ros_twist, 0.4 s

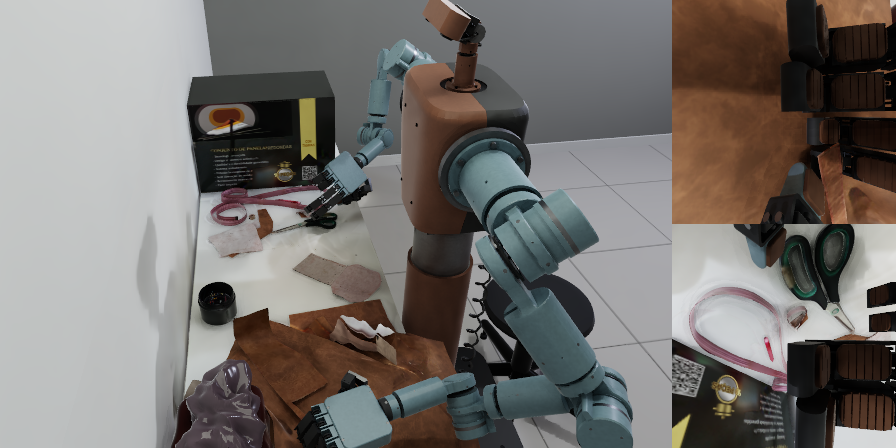R 239 -396 59, 40 -48 -78, -86 -49 -14, 102, tips -76 -57 119, -105 -172 114, -82 -186 109, -14 -81 61, 5 -92 52. L 322 399 34, 9 -12 -99, 79 62 0, 5, tips -70 88 94, -66 99 99, -42 105 96, -12 83 62, 8 92 53. Camera 356 1006 943, -8 -82 -56, -99 10 0

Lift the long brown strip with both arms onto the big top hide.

right_twist: {linear: {x: 0.003, y: 0.001, z: -0.016}, angular: {x: 0.01, y: -0.01, z: 0.01}}
right_gripper: {position: 0.102}
right_thumb: {thumb_x: 0.000, thumb_y: 0.000, thumb_z: 0.000}
right_index: {index_x: 0.000, index_y: 0.000, index_z: 0.000}
right_middle: {middle_x: 0.000, middle_y: 0.000, middle_z: 0.000}
right_ring: {ring_x: 0.000, ring_y: 0.000, ring_z: 0.000}
right_little: {little_x: 0.000, little_y: 0.000, little_z: 0.000}
left_twist: {linear: {x: 0.000, y: 0.000, z: 0.000}, angular: {x: 0.00, y: 0.00, z: 0.00}}
left_gripper: {position: 0.004}
left_thumb: {thumb_x: 0.000, thumb_y: 0.000, thumb_z: 0.000}
left_index: {index_x: 0.000, index_y: 0.000, index_z: 0.000}
left_middle: {middle_x: 0.000, middle_y: 0.000, middle_z: 0.000}
left_ring: {ring_x: 0.000, ring_y: 0.000, ring_z: 0.000}
left_little: {little_x: 0.000, little_y: 0.000, little_z: 0.000}
